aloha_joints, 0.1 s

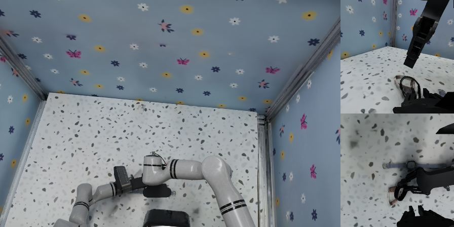R joints 101 107 -157 -64 -100 -65 87, 345 59 118, 26 1 -97, -5 100 0, 16. L joints -15 -116 98 31 64 66 -52, 317 47 31, 35 -87 -35, -91 -40 9, 24. Camera 39 3 1305, 43 1 -90, 5 -100 2
[-0.261, -2.029, 1.703, 0.536, 1.122, 1.154, -0.906, 0.38, 1.770, 1.876, -2.738, -1.114, -1.742, -1.132, 1.518, 0.25]

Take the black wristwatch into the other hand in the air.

[-0.269, -2.039, 1.701, 0.525, 1.122, 1.144, -0.900, 0.32, 1.770, 1.876, -2.738, -1.114, -1.742, -1.132, 1.518, 0.25]
